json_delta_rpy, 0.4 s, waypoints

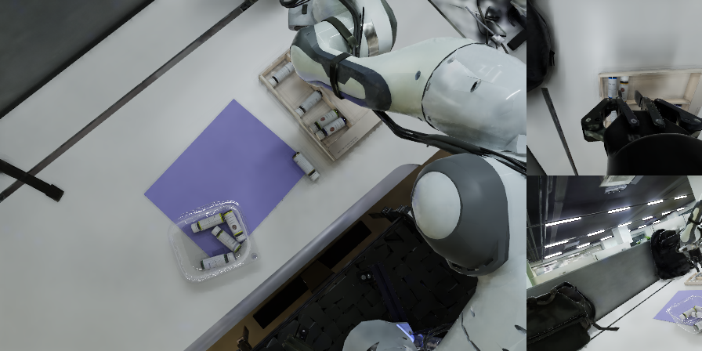R 580 -370 56, 1 1 -100, -100 4 -1, 30. Camera 361 1 1001, 9 -8 -99, -66 -75 0

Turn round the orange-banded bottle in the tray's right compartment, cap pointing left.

{"arm": {"position": {"x": 4.6, "y": 1.4, "z": -0.3}, "rotation": {"roll": -0.3, "pitch": 0.3, "yaw": -0.2}, "grip": 0.37}}
